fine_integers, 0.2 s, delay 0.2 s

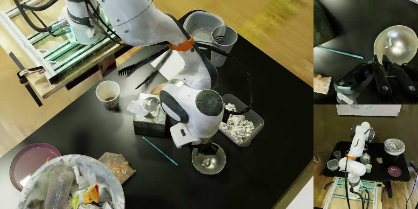R 659 -24 107, 1 0 -100, 91 41 1, 18. Camera 863 -366 1168, -35 30 -89, 64 77 0
65868,-2412,10687,17091,26286,63,1784

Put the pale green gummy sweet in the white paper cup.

68922,-244,8905,17183,26263,-61,1826
